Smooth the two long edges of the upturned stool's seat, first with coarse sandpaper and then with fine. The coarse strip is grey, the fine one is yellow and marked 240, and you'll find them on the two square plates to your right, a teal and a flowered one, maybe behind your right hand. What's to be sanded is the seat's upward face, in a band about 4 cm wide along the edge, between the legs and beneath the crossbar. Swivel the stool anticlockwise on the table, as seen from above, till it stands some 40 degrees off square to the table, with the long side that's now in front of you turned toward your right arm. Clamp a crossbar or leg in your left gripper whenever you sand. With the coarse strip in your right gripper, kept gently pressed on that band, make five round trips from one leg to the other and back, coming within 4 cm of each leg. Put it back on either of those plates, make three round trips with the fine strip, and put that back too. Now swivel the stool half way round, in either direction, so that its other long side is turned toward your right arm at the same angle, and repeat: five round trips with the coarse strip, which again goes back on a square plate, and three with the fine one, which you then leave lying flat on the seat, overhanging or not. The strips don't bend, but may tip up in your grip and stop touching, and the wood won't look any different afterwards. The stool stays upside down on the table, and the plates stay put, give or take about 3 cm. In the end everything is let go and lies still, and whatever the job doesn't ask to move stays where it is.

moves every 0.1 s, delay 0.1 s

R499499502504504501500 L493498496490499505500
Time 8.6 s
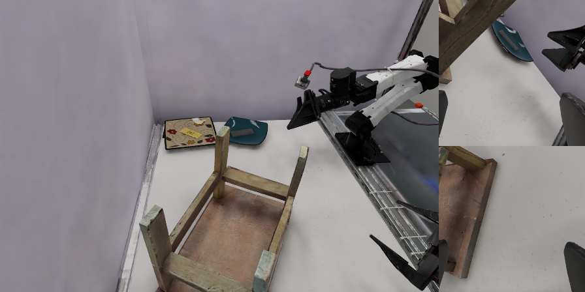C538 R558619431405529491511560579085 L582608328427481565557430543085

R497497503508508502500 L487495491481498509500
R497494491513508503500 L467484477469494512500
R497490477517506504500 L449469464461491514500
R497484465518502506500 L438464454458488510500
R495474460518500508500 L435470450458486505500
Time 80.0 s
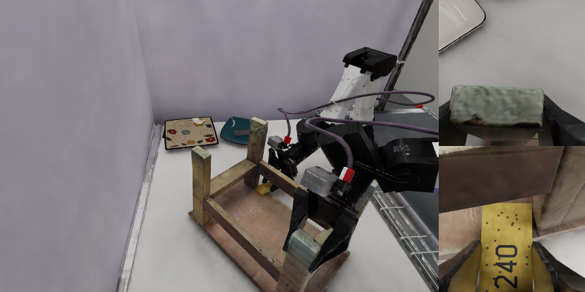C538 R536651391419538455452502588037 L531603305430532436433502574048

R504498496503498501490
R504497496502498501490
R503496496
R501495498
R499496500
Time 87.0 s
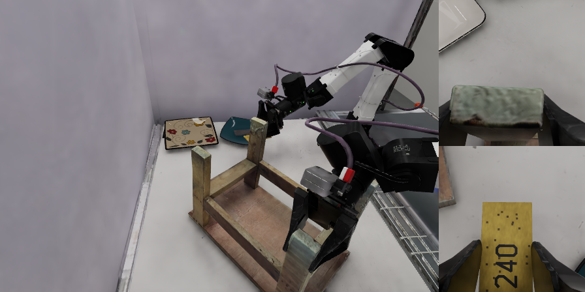C538 R527631435415536462459499591037 L531603305430532436433502574048

R431498551501511494490
R429497551501512495490
R430497554501513494490
R430499555501514494490
R432500556501514493490
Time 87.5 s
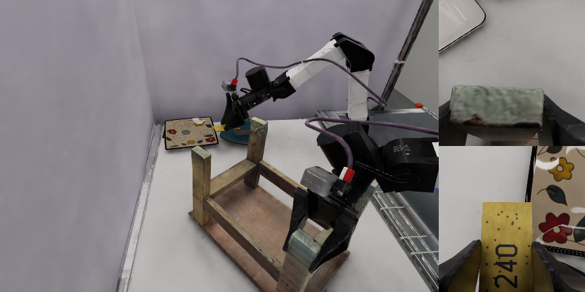C538 R498632453413541474472500596037 L531603305430532436433502574048

R433501556501514493490
R440508552500513492490
R447513546500512492490
R465530533499508492490
R478543522498506493490
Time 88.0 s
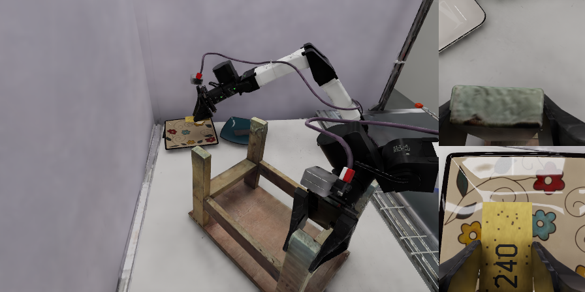C538 R471634470411544487484497599037 L531603305430532436433502574048

R491547513498504494490
R493542510498503497490
R492522510499503501490
R490506510499503504490
R490495510499503505490
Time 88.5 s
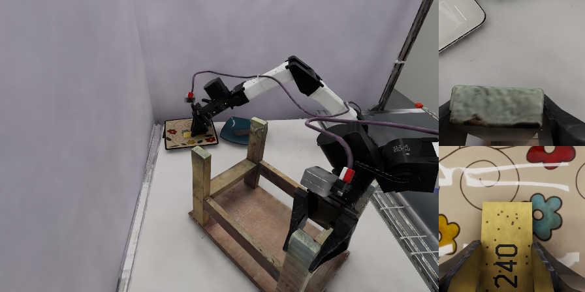C538 R468654472416552488486500599037 L531603305430532436433502574048

R492496510499503504490
R494496509499503503490
R495495509499502503490
R496495509499503502526
R496495510499503502525
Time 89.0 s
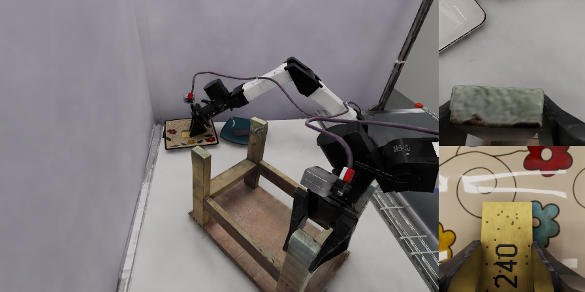C538 R467654472414550488486499599037 L531603305430532436433502574048

R496495509499502502525
R496495510499503502500
R496495507
R497494507
R497494506
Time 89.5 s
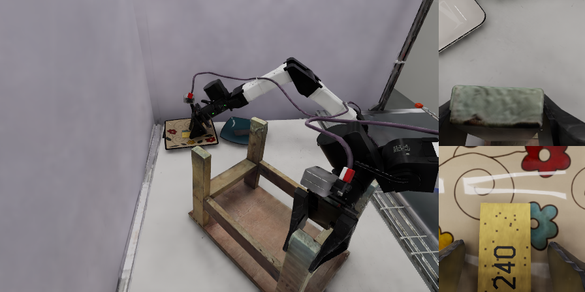C538 R466654472414550489487500599061 L531603305430532436433502574048

R498494504
R498495502
R499498499
hold
hold
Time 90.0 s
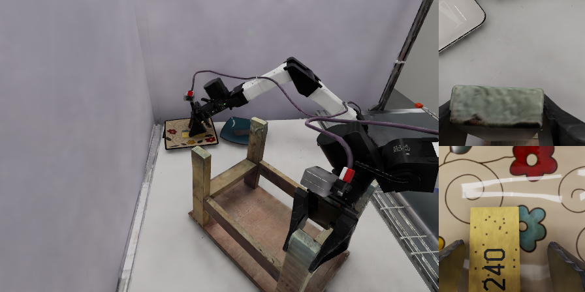C538 R466653474413549490489500599061 L531603305430532436433502574048

hold
R500489497499499502500
R500479496497499505500
R500454495496498512500
R501431494495497518500
R513417485496491521500
R521405478497486523500
R542416465499478519505
